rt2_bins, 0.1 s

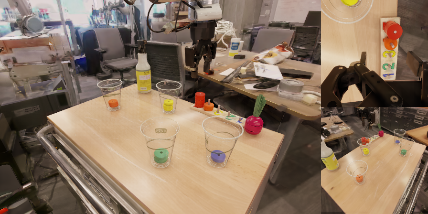R 750 -17 157, 2 -3 -100, 100 -6 2, 67. Camera 216 -332 355, 64 61 -47, 68 -73 -2

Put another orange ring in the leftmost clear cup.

0 133 122 120 128 128 128 61
